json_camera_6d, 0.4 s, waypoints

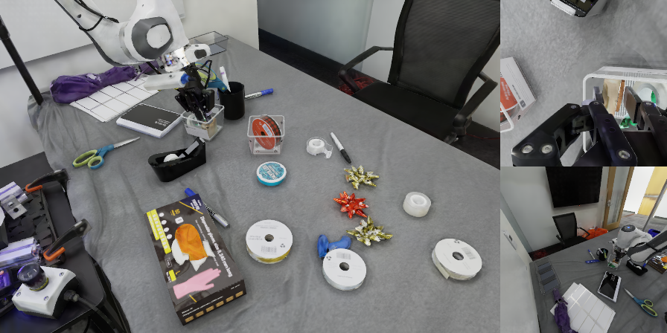R -135 -140 982, 30 79 54, -82 -8 57, 30. Camera 615, -6 -74 -67
{"arm": {"position": [-0.135, -0.140, 0.982], "rotation": [-0.491, 0.610, -0.622, -0.818, -0.077, 0.570], "gripper": 0.030}}

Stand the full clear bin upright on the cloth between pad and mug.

{"arm": {"position": [-0.136, -0.129, 0.992], "rotation": [-0.490, 0.610, -0.623, -0.819, -0.079, 0.568], "gripper": 0.030}}
